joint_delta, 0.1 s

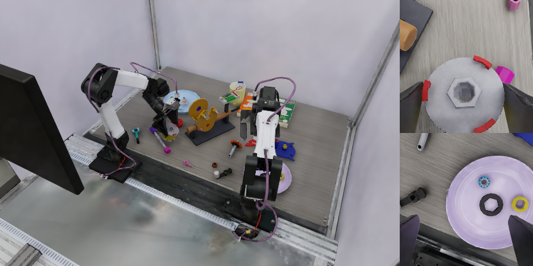R joints 14 57 61 -60 -6 -8, 211 -233 207, 51 25 -82, 43 -90 0, 87. L joints -11 83 48 -51 52 78, 203 150 93, -11 -78 -61, -99 7 9, 72. Camera -623 -412 1006, 65 33 -69, 45 -89 0

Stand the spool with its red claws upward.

L450473398810643351458
